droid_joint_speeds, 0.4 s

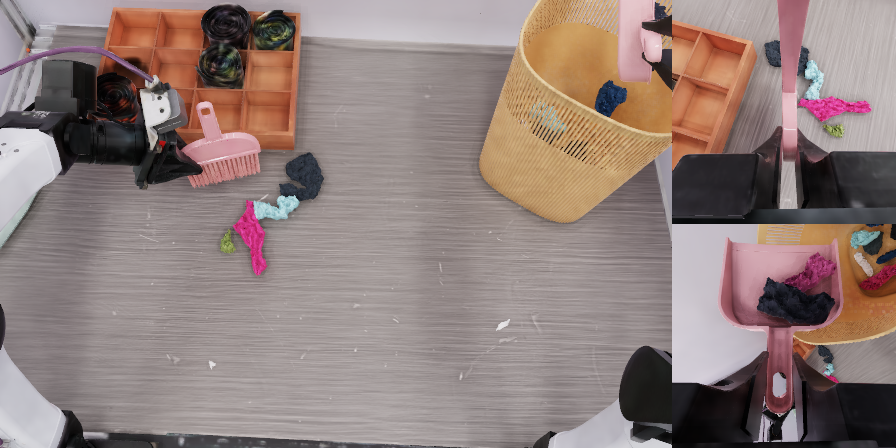R joints -16 102 135 -72 -14 65, 426 -350 409, 79 3 -61, -58 -26 -77, 25. L joints 0 107 76 -30 57 56, 416 181 124, 27 -83 -48, -95 -32 2, 10. Camera 4 -33 863, 40 1 -92, 5 -100 2

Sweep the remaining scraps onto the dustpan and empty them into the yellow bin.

[-0.13, 0.20, 0.22, -0.10, -0.20, 0.26, 1.00, 0.00, 0.00, 0.00, 0.00, -0.01, 0.00, 1.00]
